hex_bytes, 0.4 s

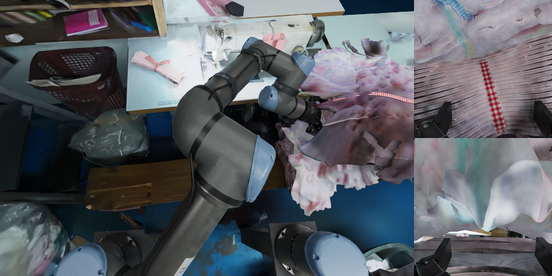R 750 742 312, -87 45 19, -17 7 -98, 88. L 493 684 364, 91 42 -4, 17 -27 95, 87. Camera 792, 3 92 38, 100 -3 0

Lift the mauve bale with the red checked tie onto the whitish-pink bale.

8257F380E80C7F87EC0028207F58197FA80480B008
